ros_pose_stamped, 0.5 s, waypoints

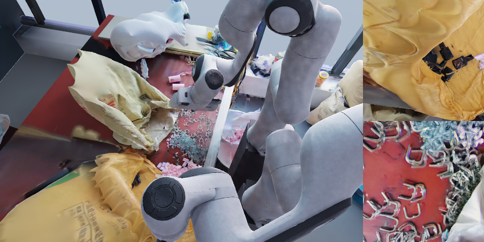R 343 -172 95, 31 -16 -94, 93 28 26, 22. L 298 361 312, 0 -1 -100, 2 -100 1, 78. Camera 248 471 1002, 11 -53 -84, -98 -20 0
right_pose: {position: {x: 0.3434, y: -0.1717, z: 0.0947}, orientation: {x: 0.601, y: 0.780, z: 0.033, w: 0.173}}
right_gripper: {position: 0.0219}
left_pose: {position: {x: 0.2984, y: 0.3608, z: 0.3119}, orientation: {x: 1.000, y: 0.008, z: -0.001, w: 0.004}}
left_gripper: {position: 0.0780}

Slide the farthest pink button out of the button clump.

right_pose: {position: {x: 0.3869, y: -0.0443, z: 0.0798}, orientation: {x: 0.306, y: 0.921, z: 0.002, w: 0.243}}
right_gripper: {position: 0.0223}
left_pose: {position: {x: 0.2985, y: 0.3608, z: 0.3119}, orientation: {x: 1.000, y: 0.008, z: -0.001, w: 0.003}}
